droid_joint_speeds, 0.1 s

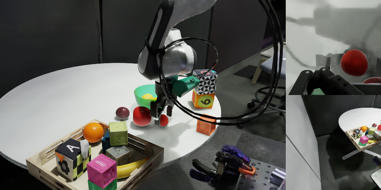R joints -24 38 -6 -122 12 160 -32, 475 -294 26, 0 -1 -100, 15 99 0, 79. Camera 102 525 570, 44 -78 -44, -87 -49 0

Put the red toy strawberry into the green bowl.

[-0.01, 0.00, 0.01, 0.00, -0.01, 0.00, 0.01, 0.11]
